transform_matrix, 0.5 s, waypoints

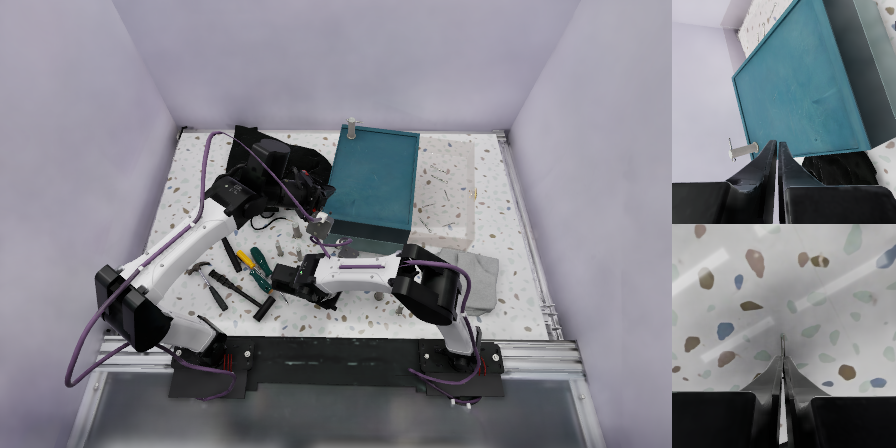R 146 19 26, 40 -22 -89, -49 -87 0, 2. L 302 14 285, 22 -84 -49, -50 33 -80, 0. Camera -184 -15 979, 50 2 -87, 2 -100 -1
right matrix: 0.775 -0.490 0.400 0.146 -0.437 -0.872 -0.221 0.019 0.457 -0.004 -0.890 0.026; gripper: 0.002
left matrix: -0.836 -0.501 0.224 0.302 -0.426 0.334 -0.841 0.014 0.346 -0.798 -0.493 0.285; gripper: 0.000

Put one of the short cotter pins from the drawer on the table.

right matrix: 0.770 -0.489 0.409 0.148 -0.433 -0.872 -0.227 0.017 0.468 -0.002 -0.884 0.029; gripper: 0.000
left matrix: -0.835 -0.503 0.224 0.302 -0.427 0.334 -0.840 0.014 0.347 -0.797 -0.493 0.285
